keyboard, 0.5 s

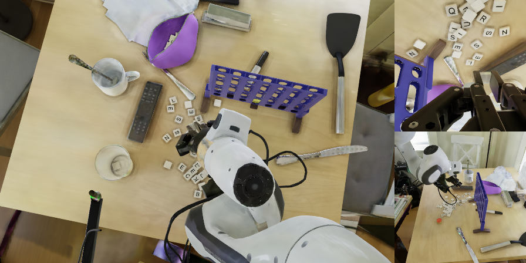R -2 912 161, -28 86 43, -89 -6 -46, 17. Camera 1051, 1 99 17, 100 -1 0

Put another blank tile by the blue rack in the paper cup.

> a73 r25 s28 q26 j2 x17
